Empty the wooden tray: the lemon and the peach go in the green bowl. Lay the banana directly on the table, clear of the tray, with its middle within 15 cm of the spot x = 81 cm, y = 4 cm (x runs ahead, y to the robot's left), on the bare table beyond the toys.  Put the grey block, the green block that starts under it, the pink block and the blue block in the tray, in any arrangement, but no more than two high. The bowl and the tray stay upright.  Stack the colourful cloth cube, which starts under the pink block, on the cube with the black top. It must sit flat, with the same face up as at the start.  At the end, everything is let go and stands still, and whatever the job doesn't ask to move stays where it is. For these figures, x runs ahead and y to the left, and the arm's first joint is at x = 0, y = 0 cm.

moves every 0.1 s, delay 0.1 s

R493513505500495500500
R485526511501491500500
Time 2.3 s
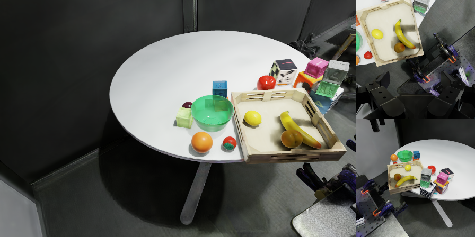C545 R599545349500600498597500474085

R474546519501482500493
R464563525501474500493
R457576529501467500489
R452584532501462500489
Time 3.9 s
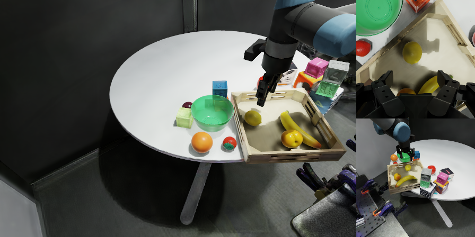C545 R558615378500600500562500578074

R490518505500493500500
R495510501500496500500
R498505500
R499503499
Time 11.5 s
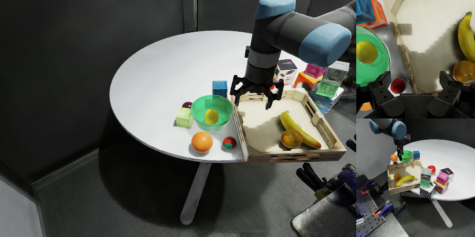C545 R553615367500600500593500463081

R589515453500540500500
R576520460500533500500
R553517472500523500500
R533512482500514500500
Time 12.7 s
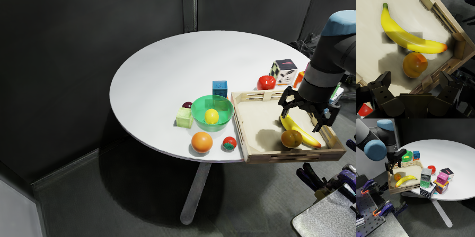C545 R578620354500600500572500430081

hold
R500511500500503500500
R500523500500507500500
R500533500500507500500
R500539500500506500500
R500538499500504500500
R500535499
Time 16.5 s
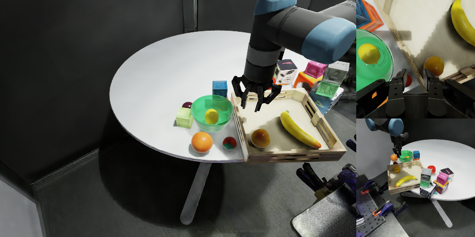C545 R541610367500600500590500456023

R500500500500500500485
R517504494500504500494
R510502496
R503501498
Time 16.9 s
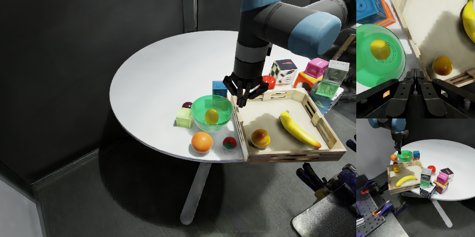C545 R538609368500600500591500459001

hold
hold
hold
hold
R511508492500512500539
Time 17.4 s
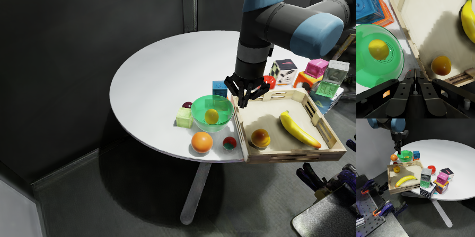C545 R538609368500600500591500459001

R522516483500523500539
R533523475500537500540
R540528469500547500540
R543530467500549500540
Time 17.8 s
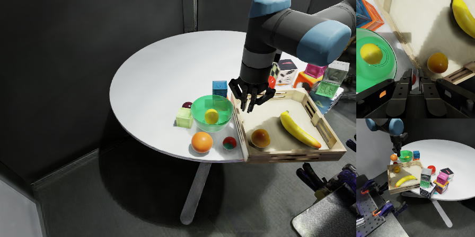C545 R544613364500600500581500441025

R544531466500548500540
R533523474500536500540
R522515482500524500539
R513508490500514500534
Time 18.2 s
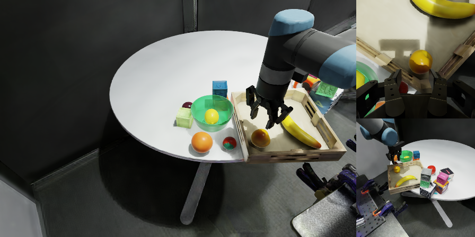C545 R552619357500600500557500418053

R506504495500507500522
R503502498500503500508
hold
hold
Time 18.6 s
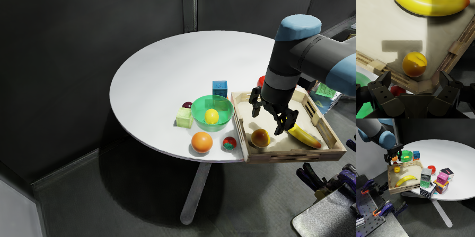C545 R554621355500600500549500413080

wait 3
R500512501
R501524501
R501534501
R501541500
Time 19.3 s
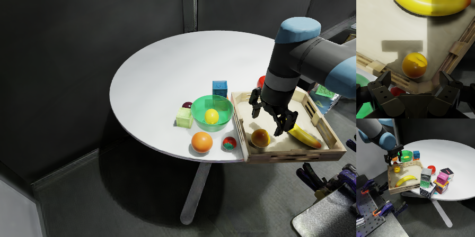C545 R555623356499600500549500413081

R501540500
R501537499
R501532499
R501527499
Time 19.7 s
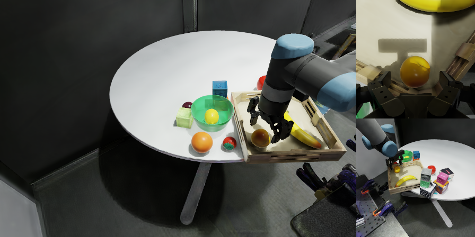C545 R555632356499600500549501413081

R501522499
R501518499
R501513499499500499493
R500509499499500499493
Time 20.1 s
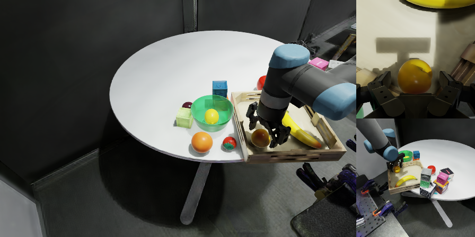C545 R555637356499600500549501413081

R500506499499500499460
R500503499500500500460
R500501499500500500460
R500499499500500500460
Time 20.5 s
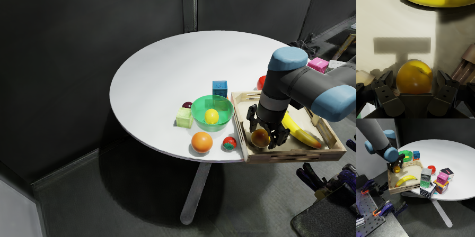C545 R555639356500600500549500413069

R500499499500500500460
R500498498500500500460
R500498498500500500460
R500498498500500500460
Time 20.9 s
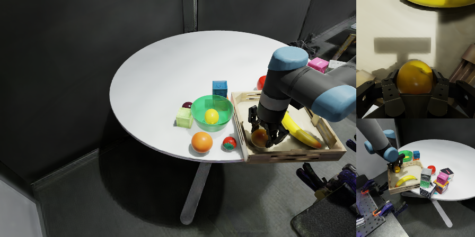C545 R555638356500600500549500413053

R500499499500500500460
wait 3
R500488499
R500477499
R497455500500496500490
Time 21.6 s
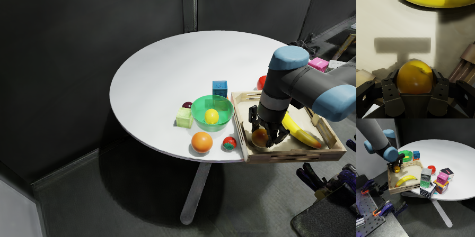C545 R555637356500600500549500413053

R494437502500492500490
R481426509500484500490
R468419516500477500490
R450425525500472500490
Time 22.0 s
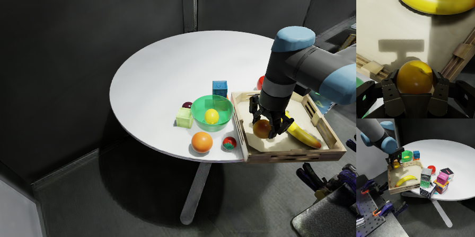C545 R553625356500600500554500416053

R436433531500468500490
R424450537500466500490
R415464541500465500490
R415491541500466500490
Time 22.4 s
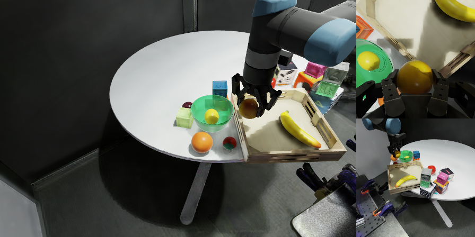C545 R537607364500600500576500435053

R416513540500467500490
R435540531500473500490
R454561522500479500490
R472565513500487500490
